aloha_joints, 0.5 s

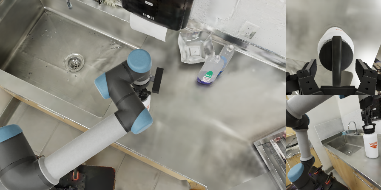R joints -233 -71 64 -83 -90 46, 483 -423 537, 0 0 -100, -99 15 0, 61. Camera 113 -452 1628, 30 2 -95, 6 -100 0
[-4.072, -1.241, 1.111, -1.445, -1.569, 0.795, 0.71]

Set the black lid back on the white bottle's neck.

[-4.071, -1.189, 0.861, -1.237, -1.573, 0.796, 1.00]
